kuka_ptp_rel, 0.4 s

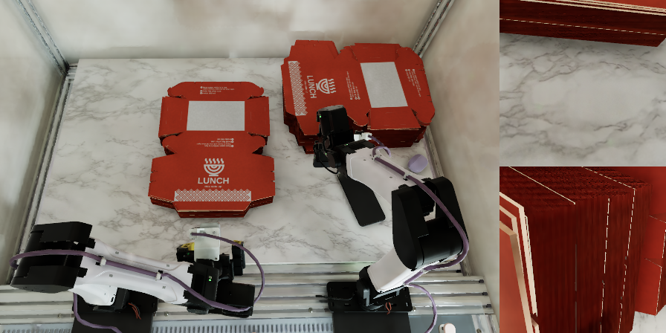R joints 18 93 53 -9 11 103, 408 -216 99, 67 -1 -74, -74 0 -67, 92. L joints -94 86 48 -54 -50 -100, 103 70 101, 75 -5 -66, 2 -100 9, 93. Camera -136 0 967, 46 -1 -89, 0 -100 2

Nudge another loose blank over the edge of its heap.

R: PTP_REL {A1 1.67, A2 -5.74, A3 -4.86, A4 -2.64, A5 1.21, A6 0.99}
R: GRIP(92.3)
L: PTP_REL {A1 0.31, A2 -0.11, A3 -0.10, A4 0.09, A5 -0.03, A6 0.22}
